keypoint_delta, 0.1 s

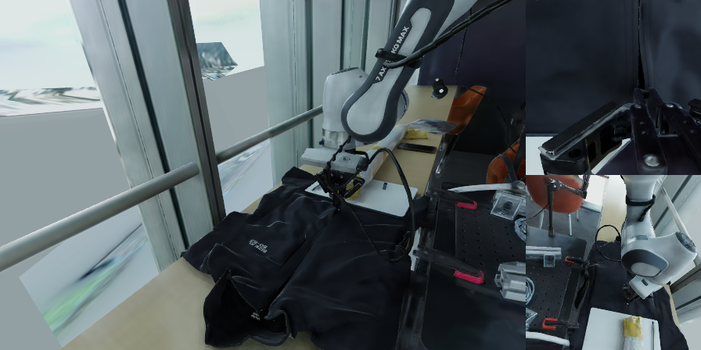R 178 391 616, 0 100 0, -81 0 59, 10. Camera 443, -3 42 90, 100 8 0

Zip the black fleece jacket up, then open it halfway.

R477491466492501505508501493
